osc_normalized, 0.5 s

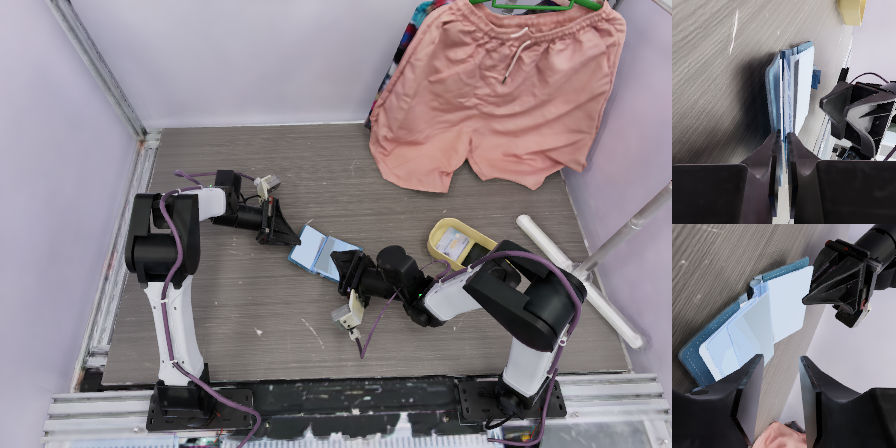R 291 26 56, 35 83 -42, 17 39 91, 31. L 363 123 33, -1 -92 -38, -15 -38 92, 5. Camera -94 29 904, 49 0 -87, -3 -100 -1

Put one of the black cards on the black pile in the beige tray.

[-0.058, -0.103, -0.050, 0.000, 0.000, 0.000, 0.33, -0.002, 0.005, 0.001, 0.000, 0.000, 0.000, 1.00]
